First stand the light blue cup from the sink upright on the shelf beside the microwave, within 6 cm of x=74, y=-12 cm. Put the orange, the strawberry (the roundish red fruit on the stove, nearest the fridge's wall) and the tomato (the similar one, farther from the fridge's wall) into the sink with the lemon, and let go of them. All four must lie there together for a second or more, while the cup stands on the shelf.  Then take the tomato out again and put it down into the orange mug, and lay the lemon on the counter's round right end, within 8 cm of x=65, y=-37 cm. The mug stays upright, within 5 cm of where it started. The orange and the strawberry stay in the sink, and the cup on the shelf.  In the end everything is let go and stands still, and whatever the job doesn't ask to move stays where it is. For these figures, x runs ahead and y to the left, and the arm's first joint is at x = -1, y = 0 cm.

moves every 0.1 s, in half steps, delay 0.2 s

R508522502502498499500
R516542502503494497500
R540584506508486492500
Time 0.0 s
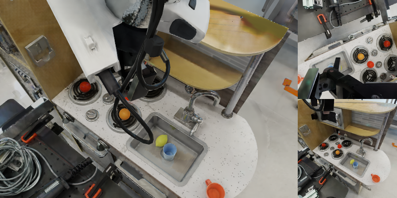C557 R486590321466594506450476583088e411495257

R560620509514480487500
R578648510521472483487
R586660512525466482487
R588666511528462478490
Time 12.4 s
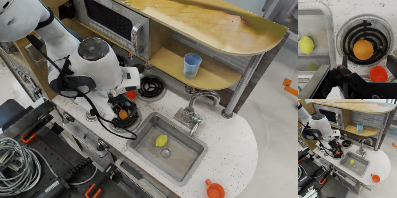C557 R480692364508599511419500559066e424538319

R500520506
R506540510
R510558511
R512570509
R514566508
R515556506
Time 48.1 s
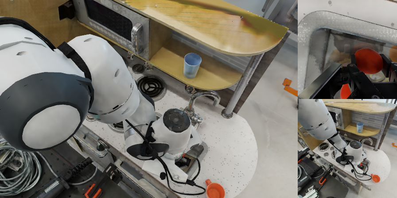C557 R521725325499600500407499536042e461567303

R500496500
hold
R496498499
R497498497
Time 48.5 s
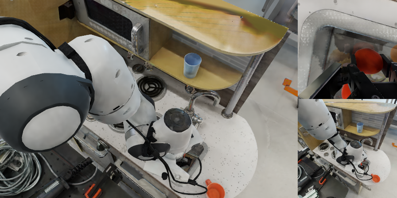C557 R522724325499600500406500535042e461567303

R497500497
R497500497
hold
hold
hold
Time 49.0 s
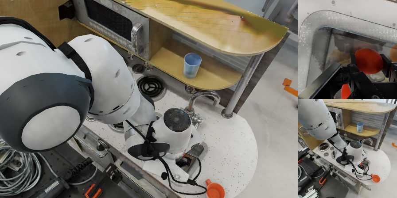C557 R522724325499600499407499536042e461566303

hold
hold
R502500501501498498516
R502500501501498498516
R502500501500498500516
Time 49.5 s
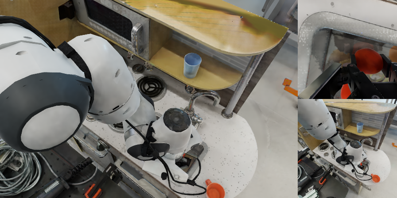C557 R521724325499600499407500536042e461566303

R500498500500500500509
R505480505501502498500
R508462508501506498500
R523440531504520491500
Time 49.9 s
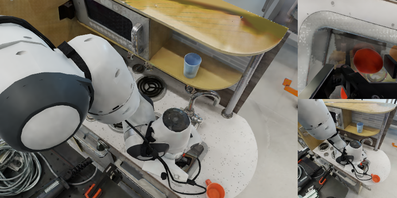C557 R522724325500600499407500536058e461565303

R534424550505536483500
R536426559505540481514
R534436559503538480514
R524468543502528486511
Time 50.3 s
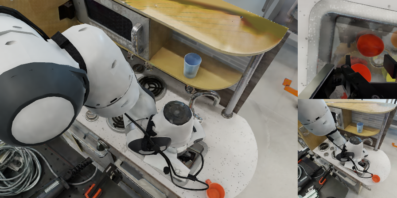C557 R527715331506600502412504547061e459561305

R518498525501522490500
R514512508500514494500
R515516500499508496500
R515516498499506496500
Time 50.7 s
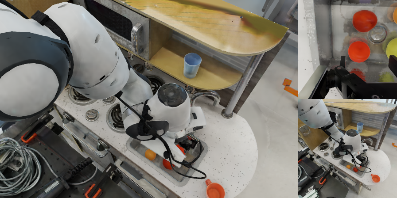C557 R528710337511599502418508557072e454559309

R514514502
R514514504
R511514505
R511514507
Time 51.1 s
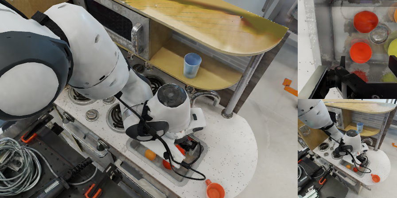C557 R529710336512599502419509559072e454560309

R510512509
R509508506
R505504503
hold
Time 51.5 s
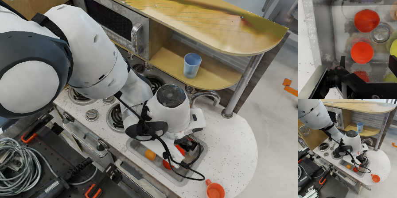C557 R530712337513599501420510559072e453561310

hold
R499496498
R498496499
R496496499
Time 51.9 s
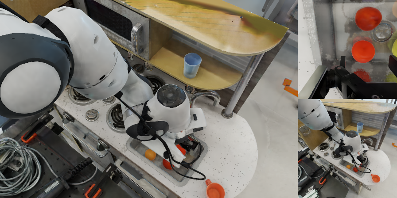C557 R531712337514599501420510559072e453562311

R496496499
R496496499
R496496499
R496496499
R496496499
R496496499
R496496499
R496496499
R496496499
R496498499
R496498499
R494500498
R494500498
R496500499
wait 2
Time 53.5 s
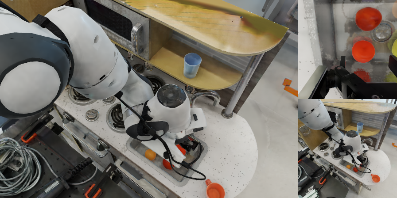C557 R530712337514599502420510559072e454562310

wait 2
R505520503
R511540505
R513558505
R519572505
R521574507
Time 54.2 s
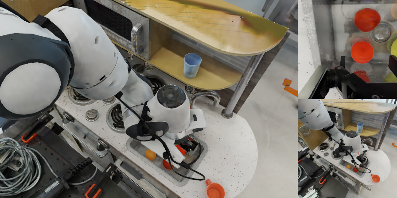C557 R530713337513599502420509559072e454563310

R523568508
R520556509
R518546509
R516534510
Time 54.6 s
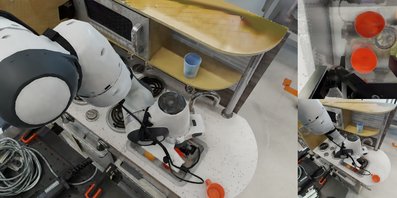C557 R530721336512599501420509559072e455569310

R516528510
R514522510
R514520510
R514520508
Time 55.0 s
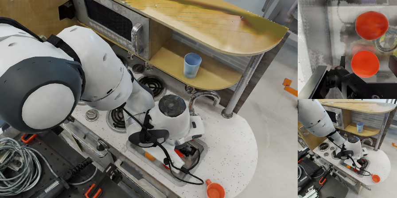C557 R530722336512599501420509559072e456572310

R513520507
R511518505
R509514504
R508508502
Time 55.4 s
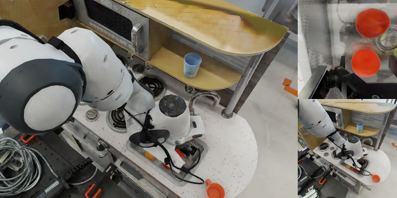C557 R531724337513599502420509559072e456573310

R506502502
hold
R501496498
R499496496
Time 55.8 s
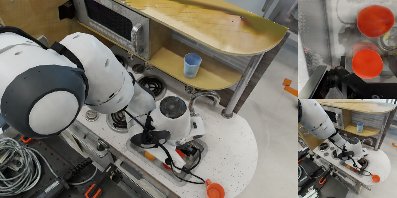C557 R532725338513599502420509559072e456575310

R497496495
R497496495
R497496497
R497496497
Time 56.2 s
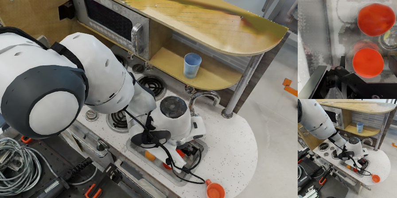C557 R533725338514599502420510559072e456575310

R495496497
R495498497
R494498498
R494498498
R494498498
R496496499
R497496497
R499496498
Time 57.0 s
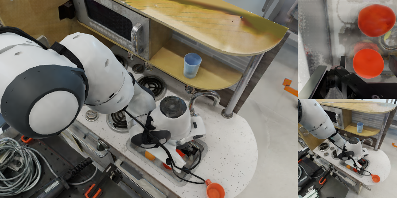C557 R532725337514599502420510559072e456575310

R500496500
R500496500
hold
hold
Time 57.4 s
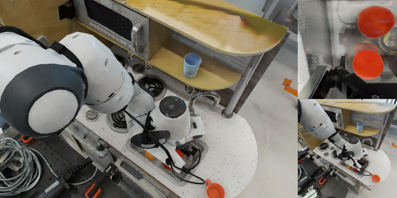C557 R532725337514599501420510559072e456575310

hold
hold
hold
R499500502500500500460
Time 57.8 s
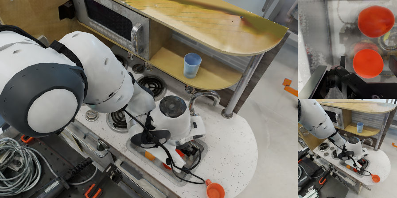C557 R532725337513599501420510559072e456575310

R499500502502500501460
R499500502502500501460
R499500502502500501460
R499500502502500501460
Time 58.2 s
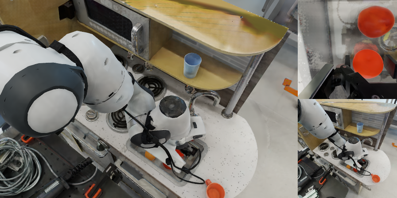C557 R532725337513599501420510559050e456575310

R500500500500500500460
R501478498500500500460
R501456496500500500460
R511416472
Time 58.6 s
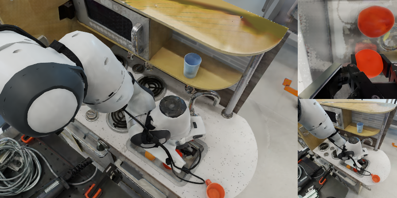C557 R532725337513599501420510559042e456573310

R520384447501498502490
R532366415501498504490
R538358392500496508490
R545364373499496512490
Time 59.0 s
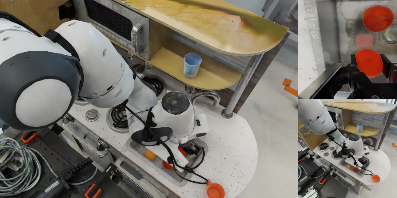C557 R536713333514599502421510560042e457564307

R549374368500496515490
R561390369501496513490
R571404372501494511490
R567440387500494508490
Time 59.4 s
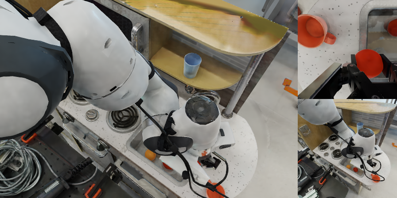C557 R546692312509600502421506561042e461548296

R561470402500494506490
R541504438499494502490
R528528470500494500490
R519530497500494500490
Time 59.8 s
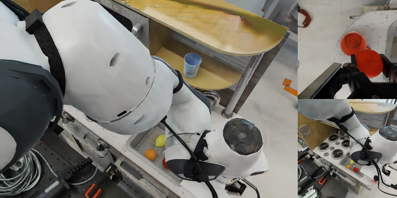C557 R552686297506600502421503561042e463543288

R518528511500494500490
R522520512501494498490
R527514509501494496490
R529510508501494496490
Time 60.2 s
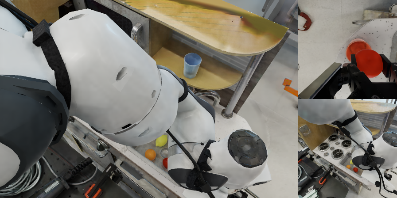C557 R551688295505600502421502561042e465544287

R529510508501494496490
R525510507
R520510503
R512506501
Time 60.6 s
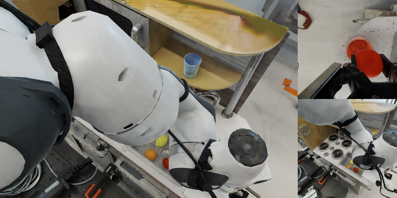C557 R554689296506600502419503559042e465545287

R506502502
hold
R497496503
R495496503
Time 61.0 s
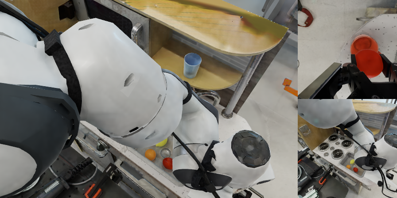C557 R555690296506600502419504558042e466547287

R496496501
R496496501
R496496501
R496496501
R496496501
R496496501
R496496499
R496496499
R496496499
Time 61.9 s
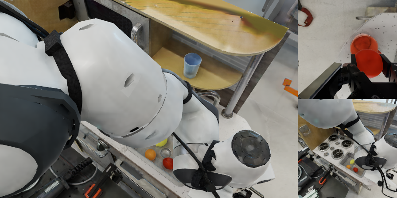C557 R555690296506600503419504559042e466547287

R496496499
R494498498
R494498498
R494500498
R496500499
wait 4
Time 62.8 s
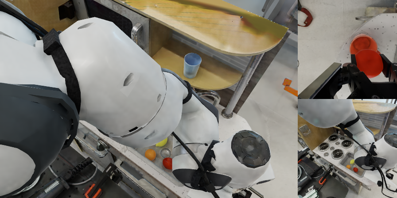C557 R555690296506600503419503559042e466547287

R502512501
R506526500
R506540500
R509552496
R513556497
R519556499
R525548500
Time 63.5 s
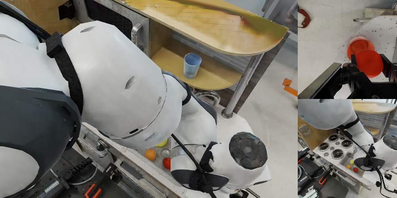C557 R553693296504600503419502559042e467548287

R525542500
R527532501500500494490
R529526501500500494490
R529522501500500492490
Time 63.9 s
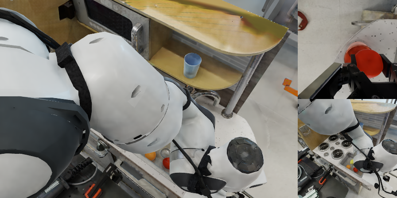C557 R552697296503600503419501559042e468551287

R529520501500500492490
R527520501500500494490
R527520501498500493490
R525518500500500494490
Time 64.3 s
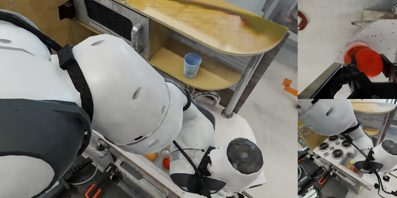C557 R552698296503600503419501559042e468552287

R516516500
R511510499
R504502499
hold
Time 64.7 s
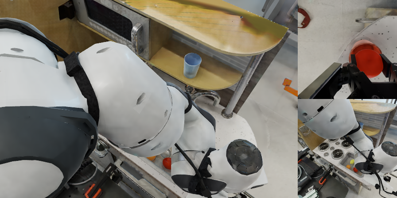C557 R555700296506600503419503558042e469554287

R499494502
R496496501
R494496500
R494496500
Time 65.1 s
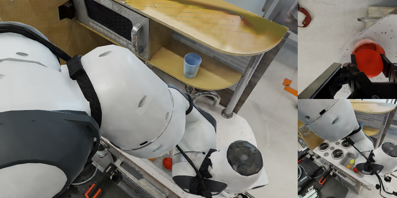C557 R556700296506600503419503559042e469555287

R494496500
R494496498
R494496498
R494496498
R494496498
R494496498
R494496498
R494496498
R496496499
R496496499
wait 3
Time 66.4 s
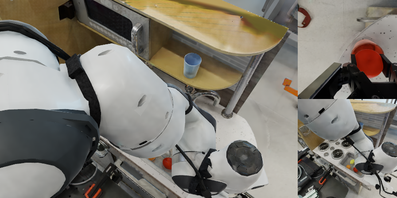C557 R555700296506600503419503559042e469555287

hold
hold
R499502502498500499517
R502500501498500499517
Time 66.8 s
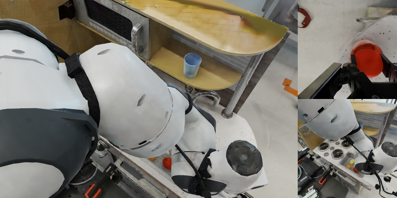C557 R555700296506600503419503559042e469554287

R502500501498500499517
R502500501498500499511
R494486509
R486472515
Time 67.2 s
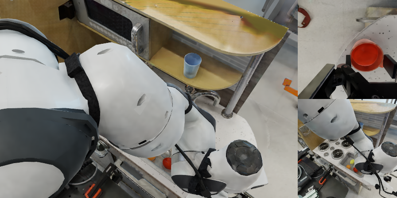C557 R555700296506600503419503559059e469554287

R456474549500502500500
R430478579501502502500
R403494611503504505500
R385506631507504506500
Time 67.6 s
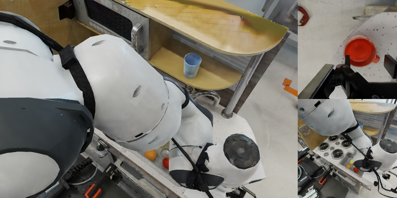C557 R551697301505600503418502557059e466552290

R379516638509504506500
R382518637511504505500
R387522632511506505500
R392526629511506505500
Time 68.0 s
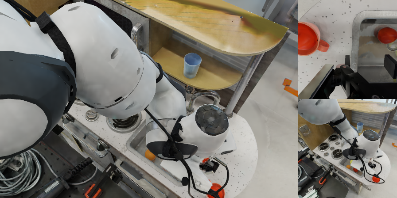C557 R533699324500600508417495556059e461548297

R414542608507506504500
R434560588506506502500
R467568554502508499500
R492572529501508496500
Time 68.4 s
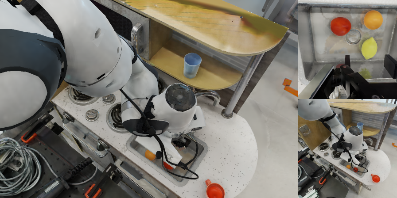C557 R514704343495599513417488555059e456550303

R515558514499508496500
R526540511502508494500
R528526511502508494500
R528518511502508494500
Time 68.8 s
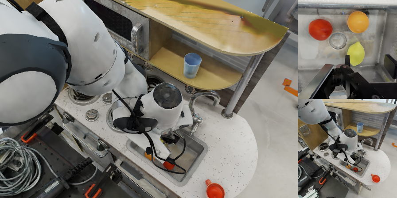C557 R511710345495599512418489556059e456553305

R524514510501506496500
R523516508501506496500
R519516505501506496500
R514514502
